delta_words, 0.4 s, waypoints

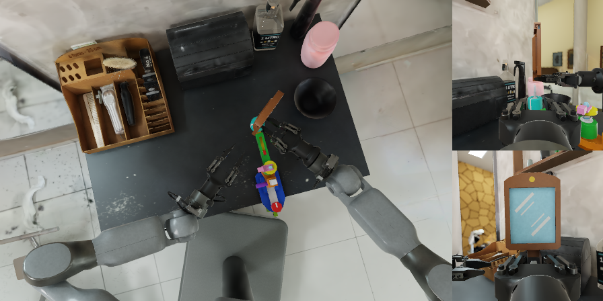R 115 954 204, -81 -3 59, 59 1 81, 26. L 44 987 120, 58 0 81, 81 2 -58, 37. Camera 1150, 1 99 12, 100 -1 0

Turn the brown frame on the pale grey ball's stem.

R down 4 away 1 tipaway 0 close 14 L right 2 down 3 near 1 tipnear 1 open 1
